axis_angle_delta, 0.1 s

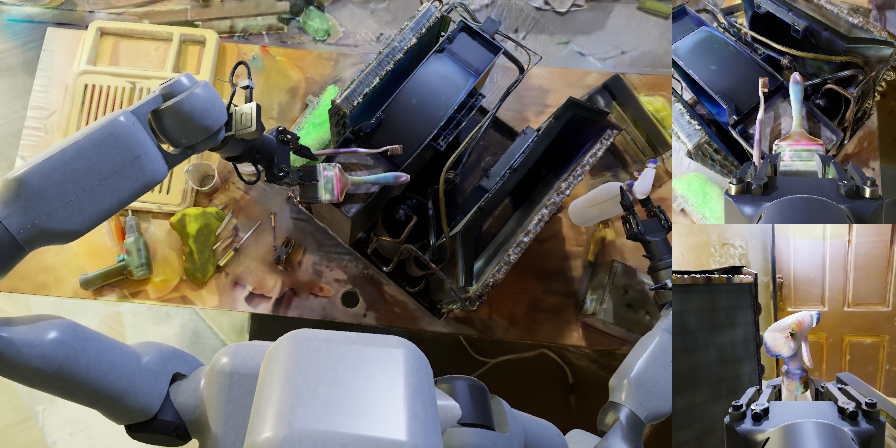R 475 -652 231, 94 29 -16, 29 -96 1, 31. L 394 36 449, 7 -57 -82, -99 -12 0, 41. Camera 119 -25 1293, 21 2 -98, 8 -100 0

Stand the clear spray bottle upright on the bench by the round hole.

right position: -1.1 0.6 2.5; rotation: 0.12 0.24 0.96 0.5; gripper: 0.0
left position: 0.0 0.0 0.0; gripper: 4.2
